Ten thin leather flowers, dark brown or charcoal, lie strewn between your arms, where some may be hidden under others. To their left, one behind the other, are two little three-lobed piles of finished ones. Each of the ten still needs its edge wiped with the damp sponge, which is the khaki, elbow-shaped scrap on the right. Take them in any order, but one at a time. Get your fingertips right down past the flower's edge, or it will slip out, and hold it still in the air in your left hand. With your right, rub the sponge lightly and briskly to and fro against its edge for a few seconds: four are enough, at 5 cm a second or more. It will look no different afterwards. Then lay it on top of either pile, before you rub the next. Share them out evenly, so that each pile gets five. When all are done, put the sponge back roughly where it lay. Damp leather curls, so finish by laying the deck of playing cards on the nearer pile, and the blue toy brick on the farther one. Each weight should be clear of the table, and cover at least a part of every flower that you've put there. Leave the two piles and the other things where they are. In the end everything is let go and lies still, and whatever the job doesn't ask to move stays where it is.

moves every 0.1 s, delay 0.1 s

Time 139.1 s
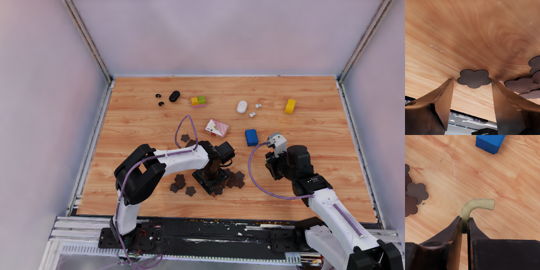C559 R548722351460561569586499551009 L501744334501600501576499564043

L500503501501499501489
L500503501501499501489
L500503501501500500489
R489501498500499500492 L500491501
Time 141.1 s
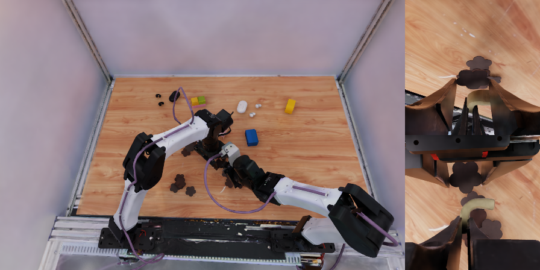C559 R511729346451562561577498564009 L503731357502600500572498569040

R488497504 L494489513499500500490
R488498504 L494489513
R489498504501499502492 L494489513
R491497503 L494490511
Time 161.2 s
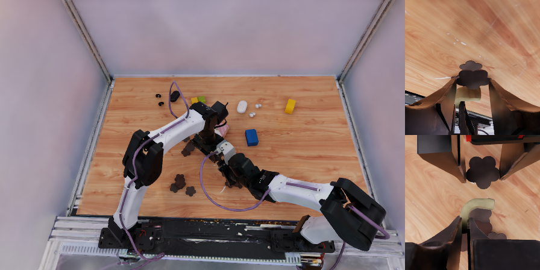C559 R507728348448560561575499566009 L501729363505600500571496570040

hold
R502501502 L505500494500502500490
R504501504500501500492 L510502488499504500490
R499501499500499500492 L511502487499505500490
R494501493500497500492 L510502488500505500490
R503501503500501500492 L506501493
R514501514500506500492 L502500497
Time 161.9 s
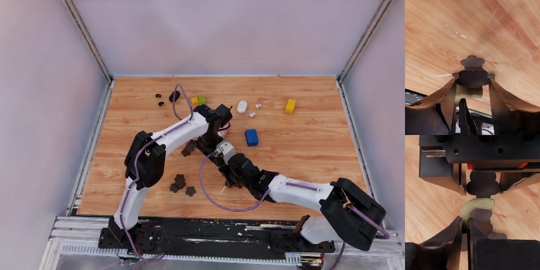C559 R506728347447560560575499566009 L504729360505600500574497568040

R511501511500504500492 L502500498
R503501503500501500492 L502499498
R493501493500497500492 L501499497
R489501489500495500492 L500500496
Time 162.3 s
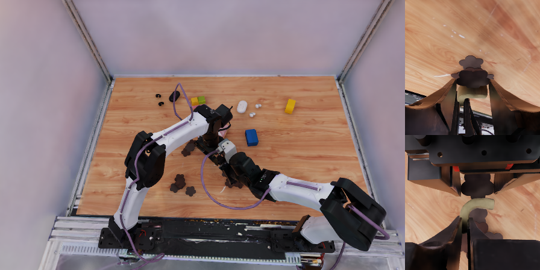C559 R508728349449560562577499564009 L504730360505600500574496567040

R500501499500499500492 L501499497
R513501513500505500492 L501499497
R511501512500504500492 L501499499
R503501504500501500492 L501499499
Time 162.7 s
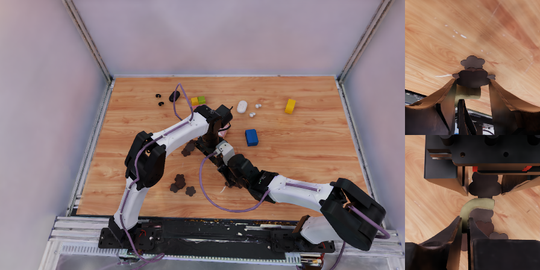C559 R507728348448560561576499565009 L504730360505600500574496567040

R494501494500497500492 L500499497
R490501489500495500492 L500499497
R500501500500500500492 L500499497
R511500513500505500492 L502498499
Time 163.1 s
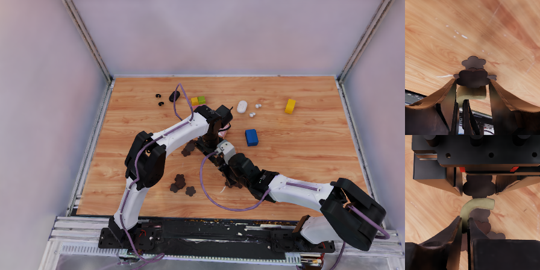C559 R507728348448560561576498565009 L504730359504600500575497566040

R509500510500503501492 L503498501
R501500503500500501492 L503498501
R493500494500497500492 L501498499
R489500489500495500492 L500498498
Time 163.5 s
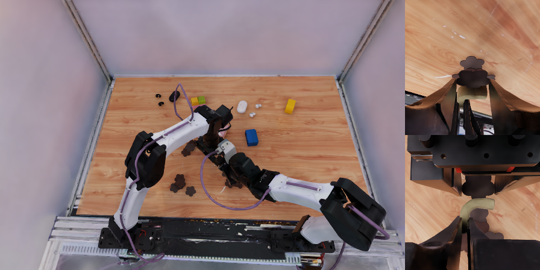C559 R508728349449560562576499565009 L504730360505600501575496566040

R500500501500500500492 L500498498
R511500513500504501492 L501498500
R508500510500503501492 L503498502
R500500503500500501492 L503498502
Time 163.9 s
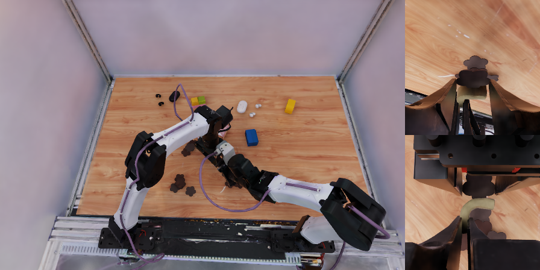C559 R508728349449560561576499565009 L504730360505600501575496566040

R493500494500497501492 L500498499
R489500490500495501492 L499498498
R499500501500500501492 L499498499
R510499513500505501492 L501498501
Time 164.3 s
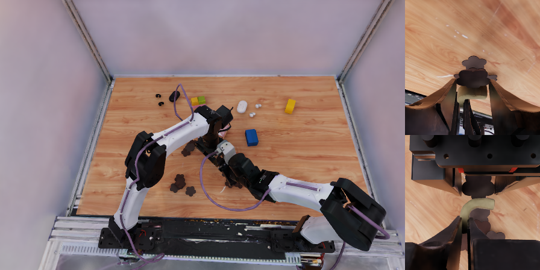C559 R507728348449560561576498565009 L503730359503600499575498566040

R508500510500503501492 L503498502
R500500503500500501492 L503498502
R493499495500497501492 L500498499
R488500490500495501492 L499498499
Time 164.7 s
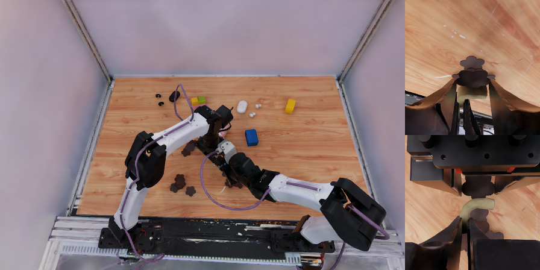C559 R508728349449560561576499565009 L504730360505600501575496567040

R499500501500500501492 L499498499
R510499513500505501492 L501498500
R508499511500503501492 L503498502
R500499503500500501492 L503498502
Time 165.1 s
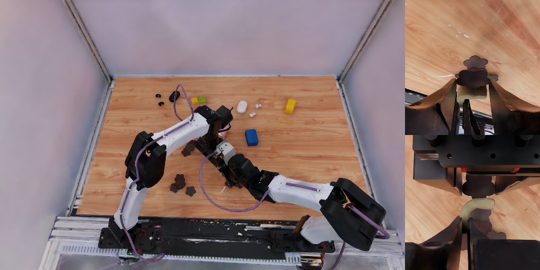C559 R508728349449561561576499565009 L504730360505600500575496567040

R493500495500497501492
R488499490501495501492 L499498499
R499499501501500501492 L499498499
R510499513500505501492
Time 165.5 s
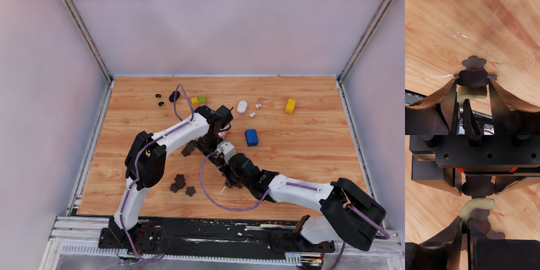C559 R507728348449560561576498565009 L504730359504600499575498567040

R508499511500503501492 L503498503
R500500503500500501492 L503498503
R493499495500497501492
R488499490500495501492
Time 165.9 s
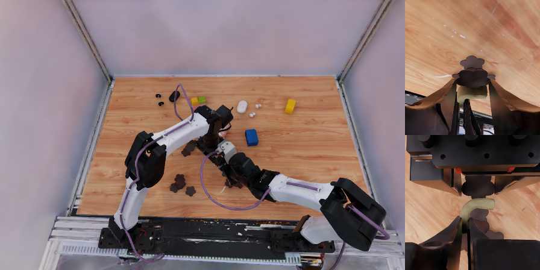C559 R508728349449561561576499565009 L504730360505600500575496567040

R499499502501500501492
R510499514500505501492 L501498501
R507499511500503501492 L503499503
R500499503500500501492 L503499503
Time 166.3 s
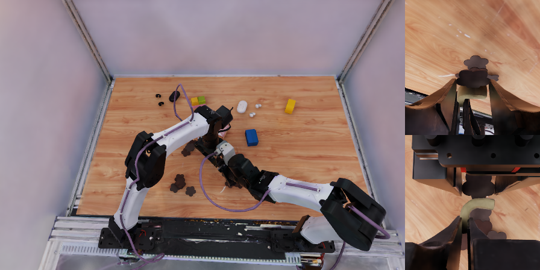C559 R508728349449561561576499565009 L504730359505600500575496567040

R492499495501497501492
R487499490501495501492
R495499498501498501492
R501499505500501501492
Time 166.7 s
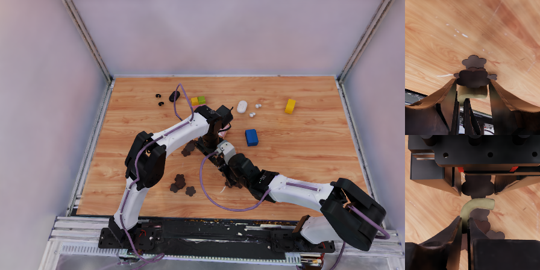C559 R507728348449561561576497565009 L503730358503600499575499567040

R507499511500503501492 L502499502
R509499513500504501492 L502499503
R509499513500504502492 L502499502
R504499508500502501492
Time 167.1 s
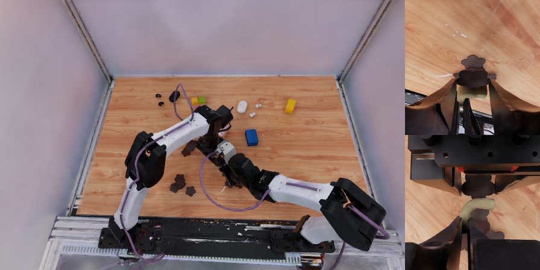C559 R508728349450561562577498564009 L505730360505600501575496567040

R500499504500500501492 L498500498
R497499500 L497500497
R495499498500498501492 L497500497
R495499499 L497500497
R496499499 L497500497
R496499500 L497500498
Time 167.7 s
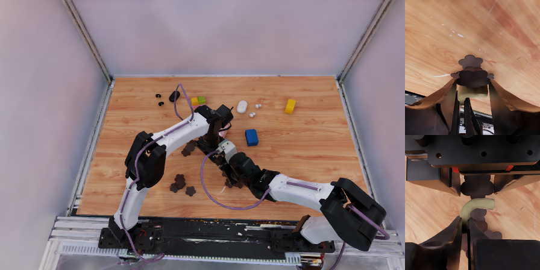C559 R508728349450561562577498564009 L505730360505600501575496567040

R497499501 L498500499
R497499501
R498499501
R498499501
R497499501
R498499501
R498499501
R498499502
R498499502
R498499502
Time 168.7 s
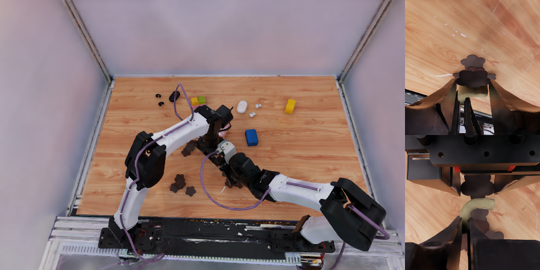C559 R508728349449561561576499565009 L504730359504600500574497567040

R498499502
R499499502
R499499502
R499499502
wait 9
R510498501 L491501504500501500490
R521496502501502500492 L480501509500502501490
R534494501501503500492 L469503518500503501490
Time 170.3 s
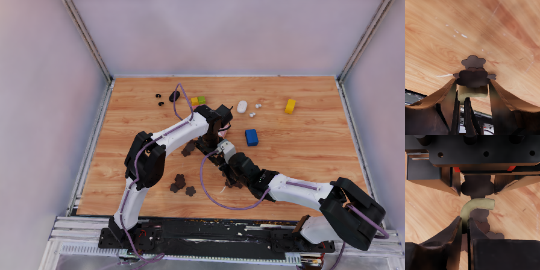C559 R507728349448560561576500565009 L504729360505600500575496566040

R547495500501505499492 L460506524500504502490
R551503494499504496492 L455512528500504504490
R553514487495502493492 L451515533501504506490
R554522482492500491492 L450516534502504506490
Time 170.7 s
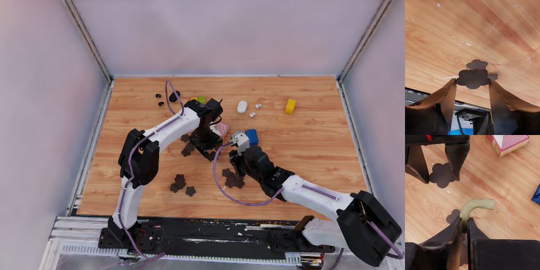C559 R518718356450550571582501558009 L496727366509600499577494564040

R555527479490499490492 L452517532502505507490
R556528477489499490492 L451520534501505507490
R551529475488498490492 L452522533501505507490
R545531473488498491492 L456524533501504507490
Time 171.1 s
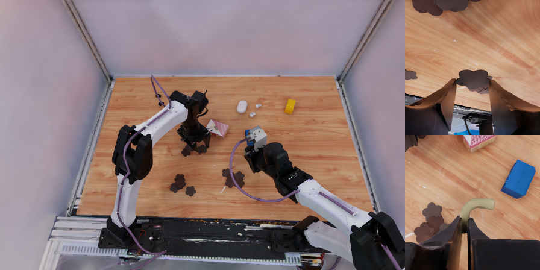C559 R531715358454548574585499553009 L486727373509600500579493561040

R534533471487497492492 L463526527501503508490
R528534471486496492492 L471531521500503508490
R524534472486496493492 L476534517500503508490
R523533473487497494492 L479535517500503508490
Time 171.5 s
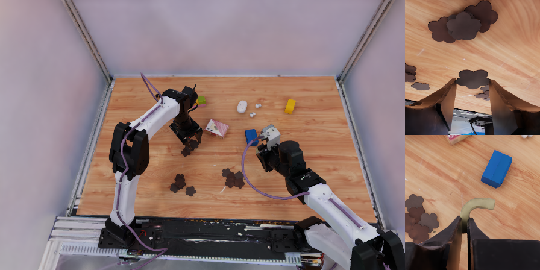C559 R541715358457550575586497552009 L479729377509600499581493558040

R521530474488498495492 L479536517501502508490
R516529474488497495492 L479534517501501507490
R514531473487497495492 L480532517502500507490
R510532473487497496492 L480530515502499507490
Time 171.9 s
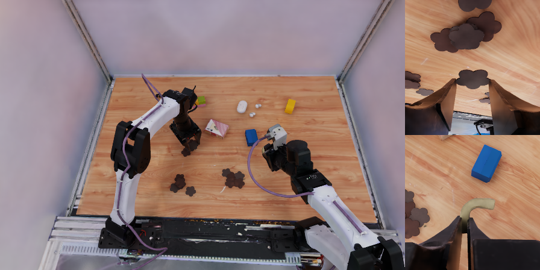C559 R546714358458550576586496550009 L478732378509600498583494556040

R507531474487497496492 L481533512501499508490
R504530475488497497492 L482536510500499508490
R504530475488497496492 L481534509499499508490
R504530475488497497492 L481534509499498508490
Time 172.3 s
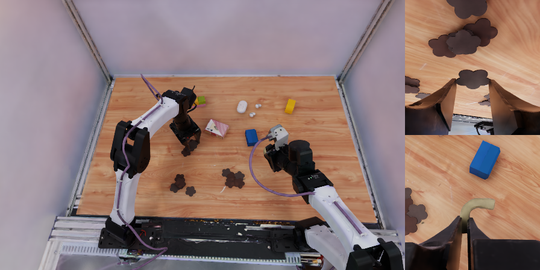C559 R547714357458551575586496551009 L478733380509600500583492555040

R504530475488497496492 L481534508499498508490
R504528477488498497492 L481532508499498508490
R503522482490499497492 L481531508499498508490
R502514488493499498492 L481530508499498508490
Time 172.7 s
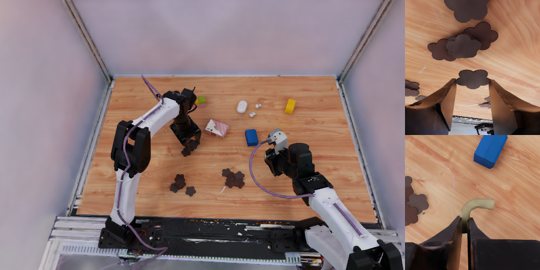C559 R548720353458557571585498552009 L478734380509600500583492555040

R501508493496500499492 L481529508499498508490
R501503497 L481529508499498508490
L482527507499498508490
L487518504500499506490
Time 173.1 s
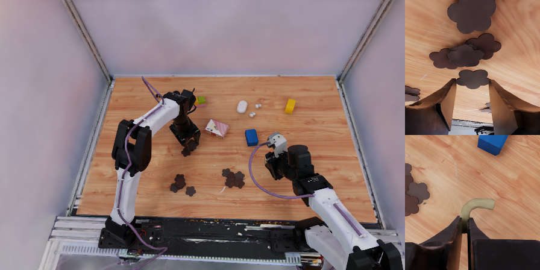C559 R548722351458560568585499553009 L475740381506600498583496556040

R500498501 L493506503502500504490
R500498502 L499498502
R500498502 L500497502
L500497502
L500497502
L499497502
L499497502
L498497503
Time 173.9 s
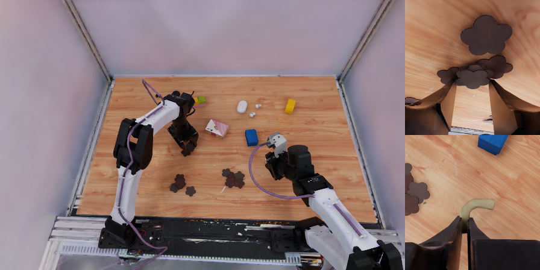C559 R548722351458560568585499553009 L473742381503600498583499556040

L499497502
L500497501
L501497501
L502497500
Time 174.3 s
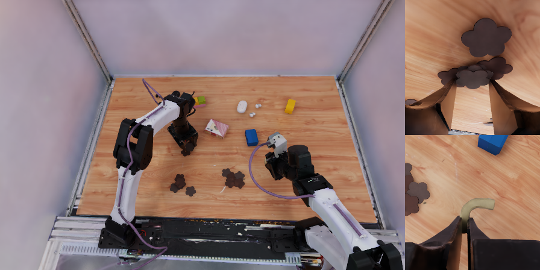C559 R548722351458560568585499553009 L473742382501600500583499556040

L502497499
L502497499
L502497499
L502497499
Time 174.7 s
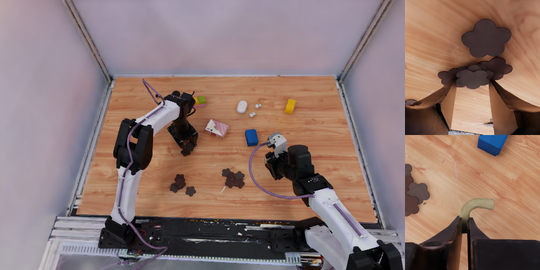C559 R548722351458560568585499553009 L473742382501600500583499556040

L502497499
L502497499
L502497499499500499515
L502497499499500499515
L502498499499500499513
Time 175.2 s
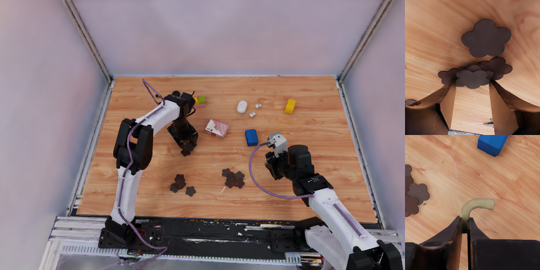C559 R548722351458560568585499553009 L473742382501600500583499556052

L502498501
L502498501
L502498501
L502498501
L503486500
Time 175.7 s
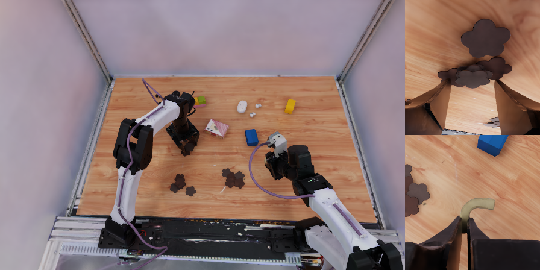C559 R548722351458560568585499553009 L473742382501600500583499556053

L503475497499499499500
L514472487499497499500
L523474476499495500500
L529478469498494500500
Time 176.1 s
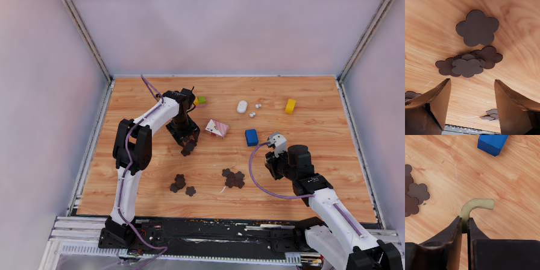C559 R548722351458560568585499553009 L474736383503600502582497557053

L536487464497494501500
L535496461496493502500
L533503461495491502500
L521506469496492503500
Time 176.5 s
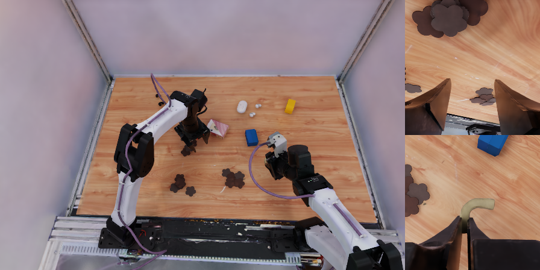C559 R548722351458560568585499553009 L487730374504600503580495560053

L522506470496492502500
L523505470497492502500
L528505466497491502500
L523505471498494502500
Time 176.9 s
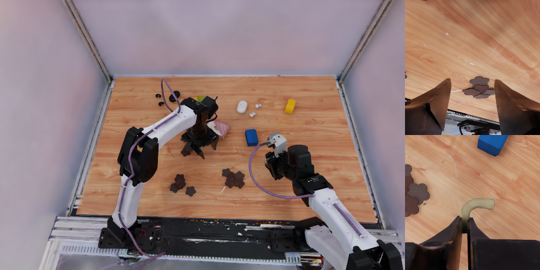C559 R548722351458560568585499553009 L494730368504600502577496564053

L525506471498493502500
L524507472498492502500
L529507468498491503500
L522507474498493503500
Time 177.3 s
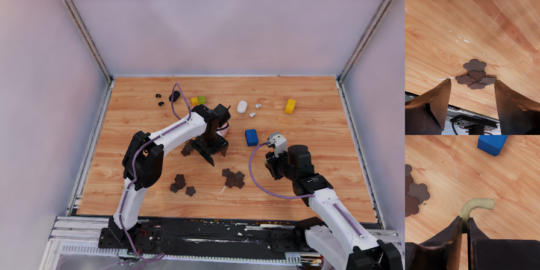C559 R548722351458560568585499553009 L504729359504600502573496568053

L524508473499493503500
L525508474499492503500
L528509474499492503500
L524509478499493503500
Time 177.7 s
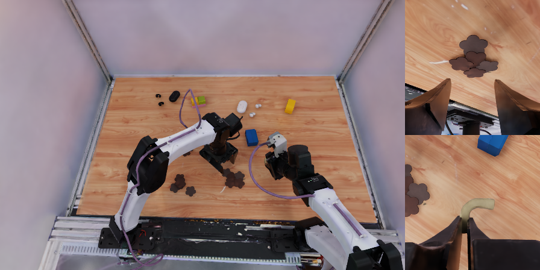C559 R548722351458560568585499553009 L513728350505600502570495571053

L520516479498493504500
L513525483497493505500
L509529486497493506500
L509530487497494506500
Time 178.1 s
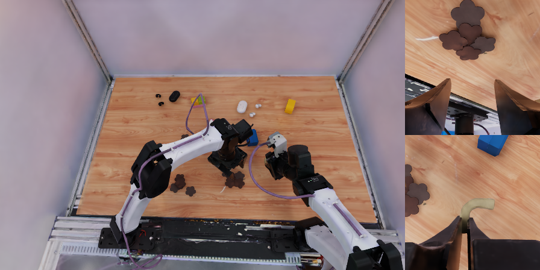C559 R548722351458560568585499553009 L519727345506600503567494574053

L508527489498495505500
L505527493498496505500
L503528497499497504500
L501530499499498504500
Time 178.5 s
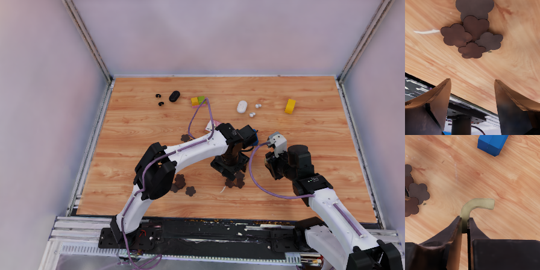C559 R548722351458560568585499553009 L521729343504600502565496576053

L500532498499499504500
L498534497498500505500
L496535496498500506500
L495533495497500506500
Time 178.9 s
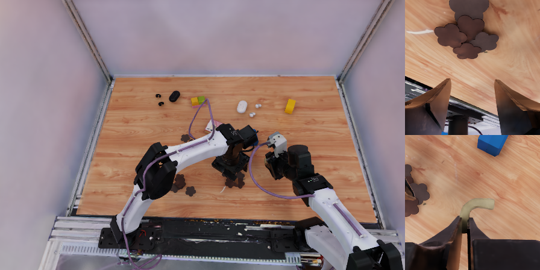C559 R548722351458560568585499553009 L522731343506600503564494577053

L494531495498500506500
L494529494498500506500
L494528495498500506500
L494527495498500506500
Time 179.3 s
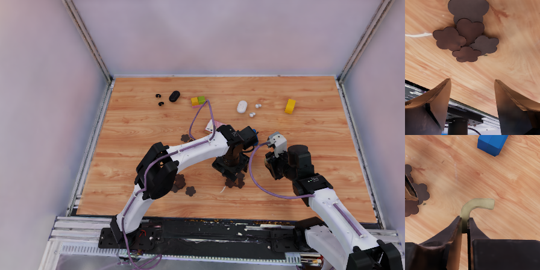C559 R548722351458560568585499553009 L522732343506600502564494577053

L494524495498500506500
L496517496499500504500
L498506498
hold
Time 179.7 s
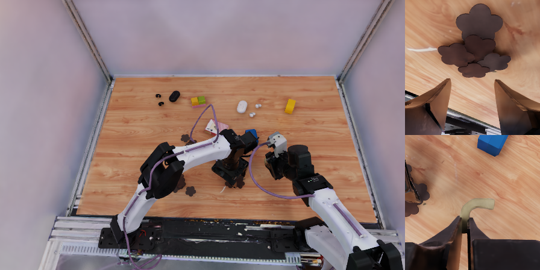C559 R548722351458560568585499553009 L521739342501600500564499577053

L500496502
L500496501
L500496501
L500496501
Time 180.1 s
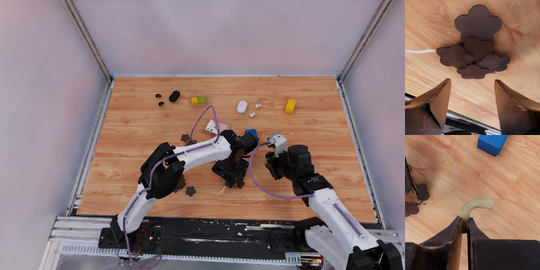C559 R548722351458560568585499553009 L521739342501600501564499577053

L500496501
L500496501
L500496500
L500496500
L500497500
L500497500
L500497500
L500497500
L500497500
L500497500
L500497500
L500497500
L500498500
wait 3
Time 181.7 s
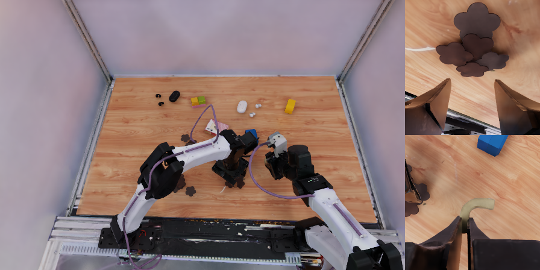C559 R548722351458560568585499553009 L521738342501600501564498577053

hold
L499503499
L499506499
L499508499
L501509500
L503509501
L504509502
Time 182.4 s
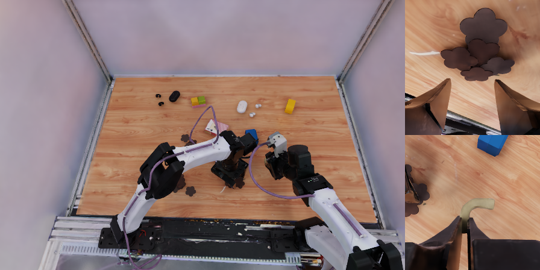C559 R548722351458560568585499553009 L520740342500600501564500577053

L504509502
L504509502
L503509501
L503509501
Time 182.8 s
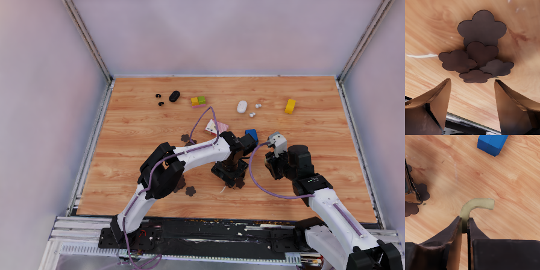C559 R548722351458560568585499553009 L520741342501600501564499577053

L502509501
L503508501
L503508501
L502507501
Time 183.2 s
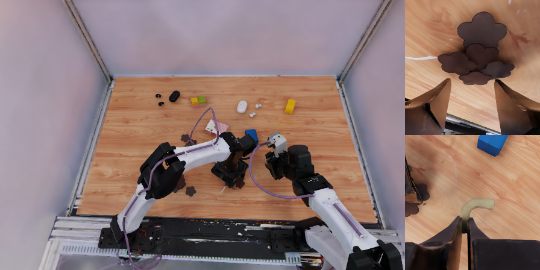C559 R548722351458560568585499553009 L520742342501600501564498577053

L502507501
L502507501
L502507501
L501507500
L500507499
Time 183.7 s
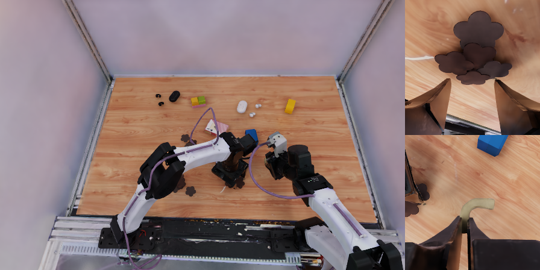C559 R548722351458560568585499553009 L521742342502600502564497577053

L499507499
L498506499
L498506499
L499505499
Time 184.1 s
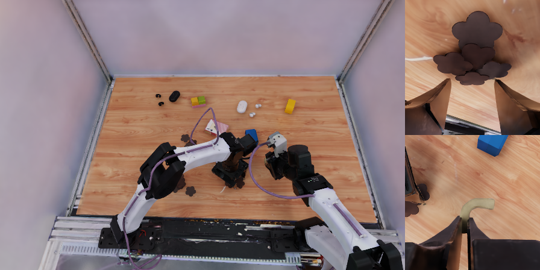C559 R548722351458560568585499553009 L521742342502600502564497577053

L499504499
hold
hold
hold
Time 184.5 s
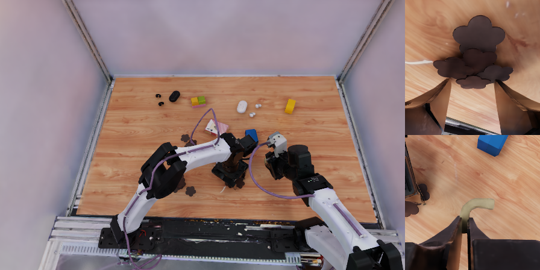C559 R548722351458560568585499553009 L521743342502600501564498577053

hold
hold
hold
L500502500
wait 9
L499502499
hold
L499501499
hold
hold
hold
L499501500500499501474
L500501499500500500474
L498501499499500501481
L496501497498500502489
